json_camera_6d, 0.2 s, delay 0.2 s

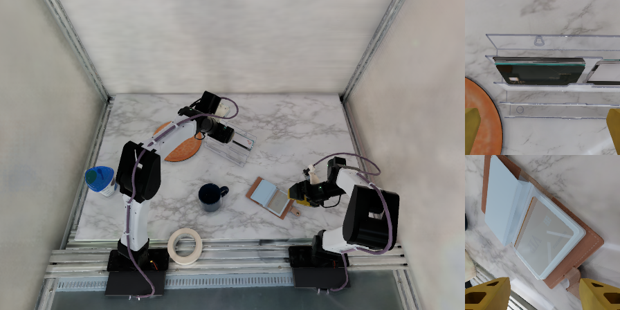R 229 162 977, -66 34 67, 75 39 54, 49. L -59 -98 1040, 25 6 97, 86 45 -25, 93. Camera 970, 2 -51 -86
{"right": {"position": [0.229, 0.162, 0.977], "rotation": [0.080, -0.859, 0.505, 0.749, 0.386, 0.538], "gripper": 0.049}, "left": {"position": [-0.059, -0.098, 1.040], "rotation": [0.445, -0.893, -0.064, 0.860, 0.446, -0.249], "gripper": 0.093}}

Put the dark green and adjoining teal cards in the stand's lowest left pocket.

{"right": {"position": [0.226, 0.163, 0.976], "rotation": [0.074, -0.853, 0.516, 0.736, 0.396, 0.549], "gripper": 0.050}, "left": {"position": [-0.059, -0.098, 1.040], "rotation": [0.445, -0.893, -0.065, 0.860, 0.446, -0.249], "gripper": 0.093}}
